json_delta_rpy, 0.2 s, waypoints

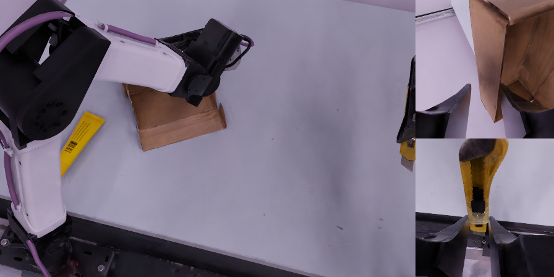R 258 -204 221, 30 8 -95, 6 -100 -6, 25. L 422 242 100, 73 49 -47, -40 -25 -88, 37. Camera -112 3 723, 49 13 -86, 25 -97 0

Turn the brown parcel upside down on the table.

{"right": {"position": {"x": 17.3, "y": -11.4, "z": 26.3}, "rotation": {"roll": -0.5, "pitch": -4.1, "yaw": -1.2}, "grip": 0.00}, "left": {"position": {"x": -2.2, "y": 3.8, "z": -7.5}, "rotation": {"roll": 0.5, "pitch": -0.1, "yaw": 0.6}, "grip": 0.41}}
